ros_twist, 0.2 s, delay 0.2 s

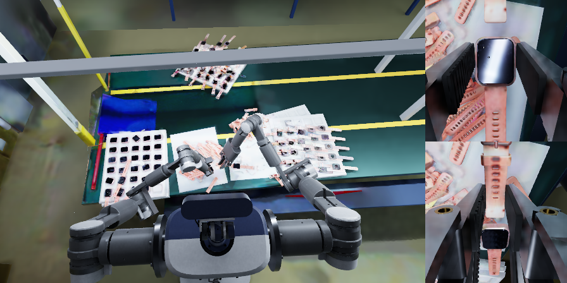R 428 -57 102, -12 31 -94, -95 -32 1, 17. L 406 6 102, 11 -32 -94, -95 -32 0, 35. Camera -88 11 1314, 48 -2 -88, -5 -100 0

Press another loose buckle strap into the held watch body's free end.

right_twist: {linear: {x: -0.009, y: 0.033, z: -0.002}, angular: {x: 0.00, y: 0.00, z: 0.00}}
right_gripper: {position: 0.000}
left_twist: {linear: {x: 0.000, y: 0.004, z: -0.001}, angular: {x: 0.03, y: 0.00, z: 0.00}}
left_gripper: {position: 0.000}
